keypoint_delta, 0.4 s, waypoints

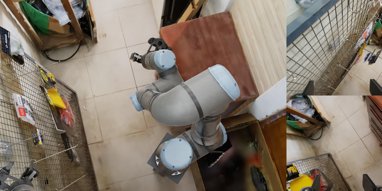R -9 1560 547, -31 91 28, 88 38 -27, 69. L -392 1152 12, -39 88 29, 58 -1 82, 87. Camera 1764, 0 97 24, 100 0 0

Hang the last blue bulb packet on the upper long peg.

R637574491575529527517501433
